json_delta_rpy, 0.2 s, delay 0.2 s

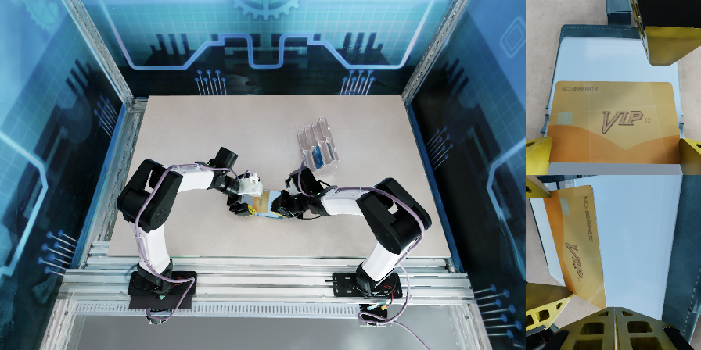R 235 -28 24, 9 69 -72, -11 -71 -69, 0. L 277 39 21, -7 -68 -73, -99 10 0, 81. Camera -159 -6 953, 50 1 -87, 1 -100 -1

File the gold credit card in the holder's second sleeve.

{"left": {"position": {"x": 0.3, "y": -0.1, "z": -0.5}, "rotation": {"roll": -0.1, "pitch": 0.1, "yaw": 0.0}, "grip": 0.75}}
